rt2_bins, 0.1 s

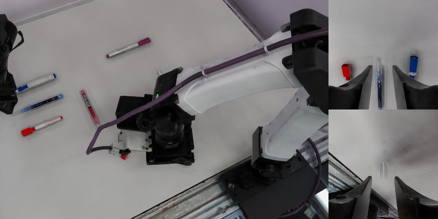R 116 -159 38, -1 -1 -100, 92 -39 -1, 38. L 436 183 52, 2 48 -88, 100 0 2, 33. Camera -110 6 718, 45 -23 -86, -46 -89 0

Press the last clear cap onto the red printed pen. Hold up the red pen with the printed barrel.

0 128 128 128 128 128 128 142 126 122 130 124 132 116 158
